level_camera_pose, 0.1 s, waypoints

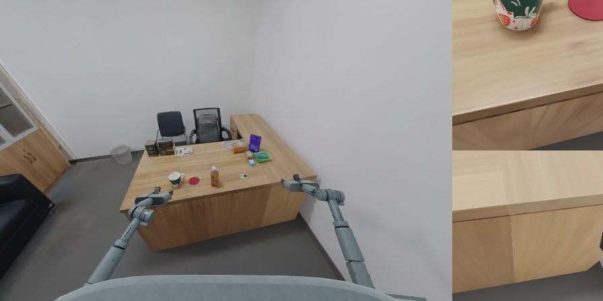R 407 700 634, 0 60 80, 100 -2 2, 88. L -395 754 587, 1 61 79, 100 -2 1, 88. Base. Camera 908, 0 58 81, 100 0 0
R602675408500560580600498502088 L401688397501561579600498501088 B500500500

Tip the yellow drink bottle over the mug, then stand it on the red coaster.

B511500497
